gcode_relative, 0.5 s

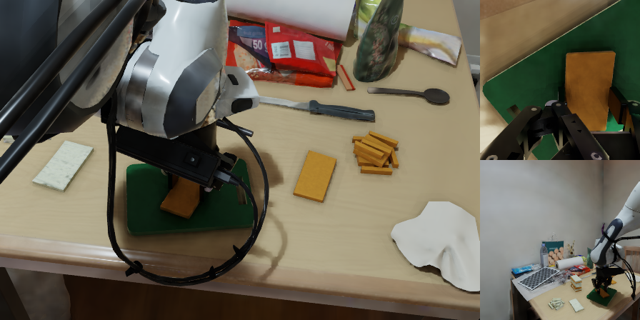R 586 -134 26, 0 0 -100, 32 95 0, 47. Camera 22 -199 743, 66 -1 -75, 7 -99 8

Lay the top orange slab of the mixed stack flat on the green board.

G91 G1 X-0.1 Y0.3 Z-0.3 A0.0 B0.0 C0.2 S82.0
